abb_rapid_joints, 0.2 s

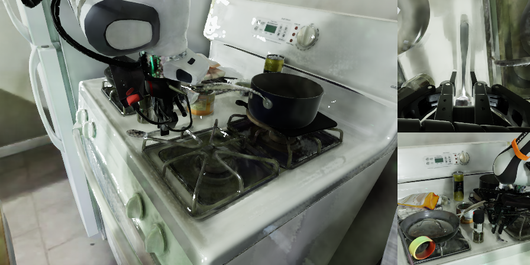R joints -38 0 47 -142 21 148 5, 492 100 19, 10 21 -97, -24 -95 -22, 24. Camera 227 -363 342, 54 66 -53, 79 -61 5
MoveAbsJ [-38.1,-0.4,46.8,-141.9,20.7,148.3,5.4], vmax, fine, tool0;
g_MoveTo 24.4;

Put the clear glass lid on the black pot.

MoveAbsJ [-38.3,-4.0,46.4,-141.9,23.9,145.2,2.8], vmax, fine, tool0;
g_MoveTo 24.2;
